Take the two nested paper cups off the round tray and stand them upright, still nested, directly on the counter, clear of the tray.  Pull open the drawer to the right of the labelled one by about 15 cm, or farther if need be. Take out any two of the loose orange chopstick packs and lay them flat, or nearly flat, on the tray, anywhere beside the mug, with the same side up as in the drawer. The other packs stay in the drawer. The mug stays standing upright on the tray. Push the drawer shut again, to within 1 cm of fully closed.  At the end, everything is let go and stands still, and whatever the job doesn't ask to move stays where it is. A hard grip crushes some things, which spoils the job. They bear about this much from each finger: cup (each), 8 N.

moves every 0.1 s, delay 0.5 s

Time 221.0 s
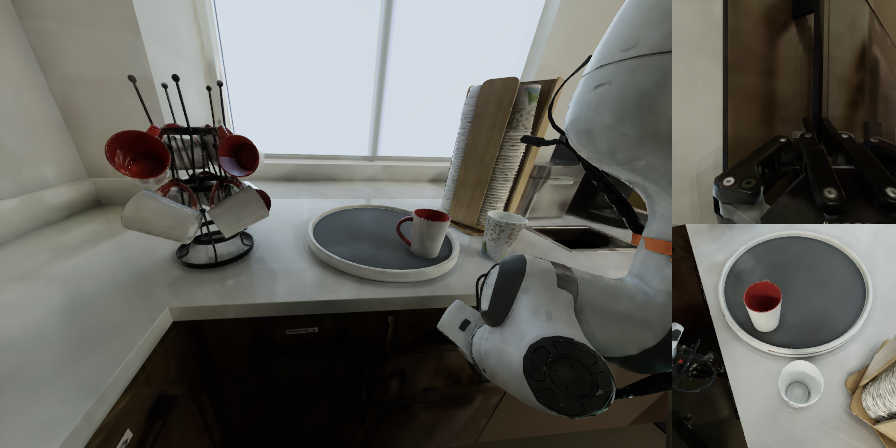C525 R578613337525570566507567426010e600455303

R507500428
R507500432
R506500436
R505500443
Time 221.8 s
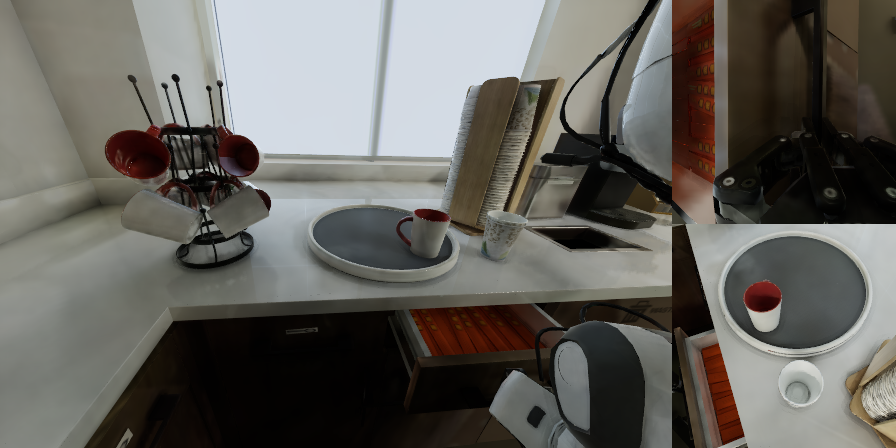C525 R581613304524572565507566425010e593454294

R501500488
R501500493
R500500495
R500500495
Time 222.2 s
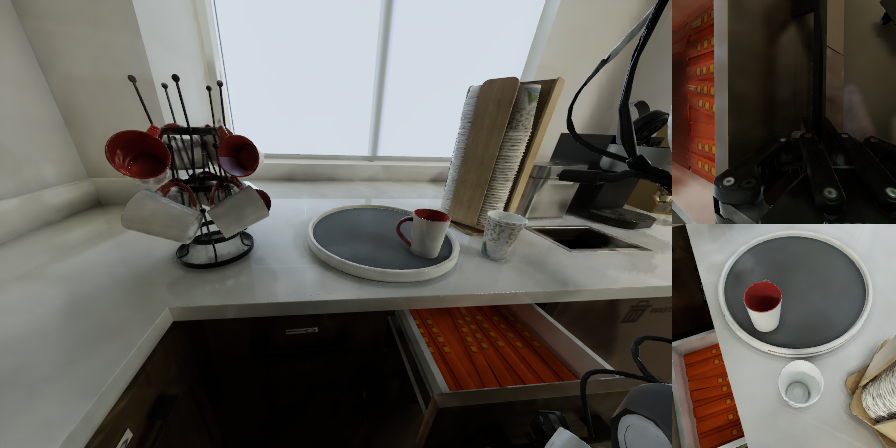C525 R583613290524572565507566425010e588455289

R500500495
R500500496
R500500498
hold
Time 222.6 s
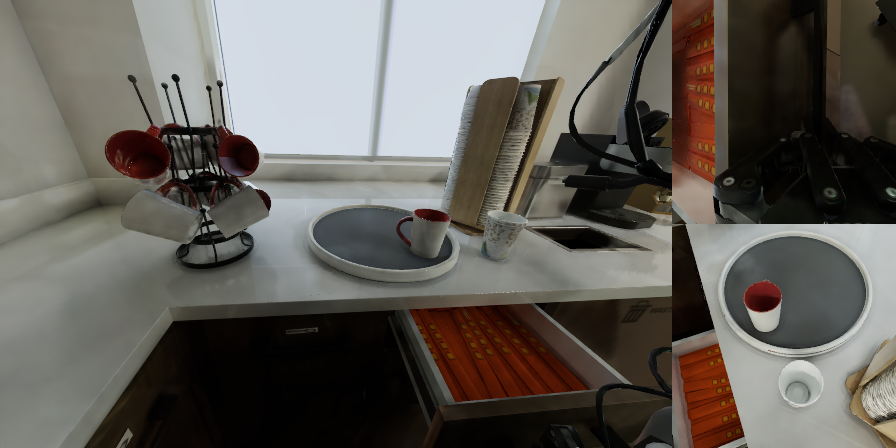C525 R583613287524572565507566425010e587456288

hold
hold
hold
hold
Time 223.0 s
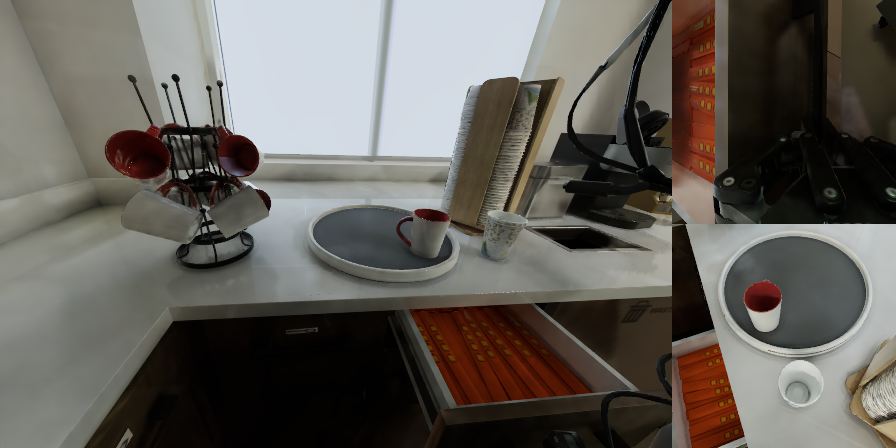C525 R583613286525571566507567426010e586457287

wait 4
R500500502500500500514
R500500502500500500510
R500500502500500500510
R500499502
R501498503
R501498503
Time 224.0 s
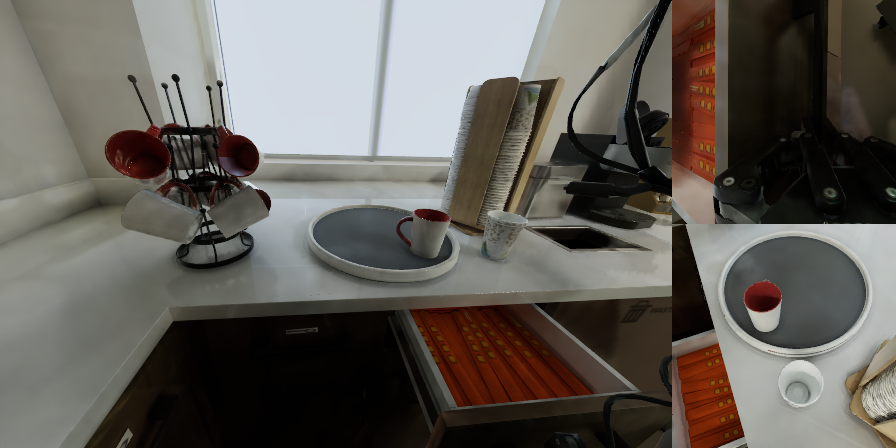C525 R583613285525571566507567426010e585457287

R501498503
R501498502
R501498502
R501498502
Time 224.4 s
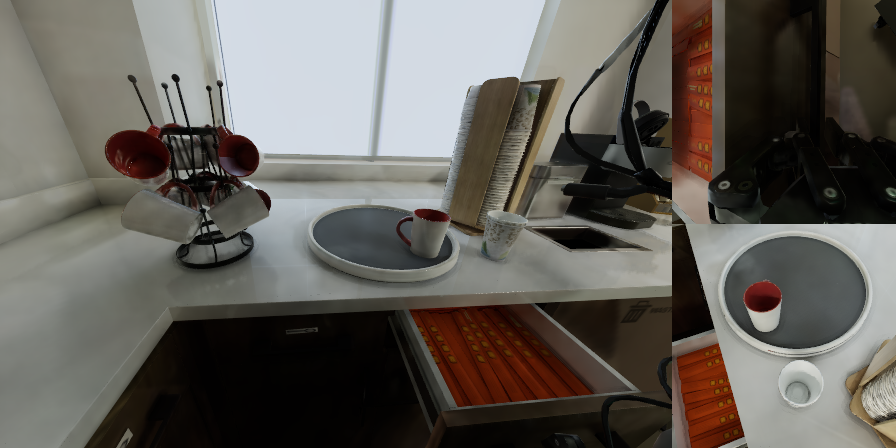C525 R583613285525571566507566426020e585457287

R501498502
R498491495
R496484489
R493474480
R491466474
R488455472500502502500
R487447472500504503500
R488443487497511507500
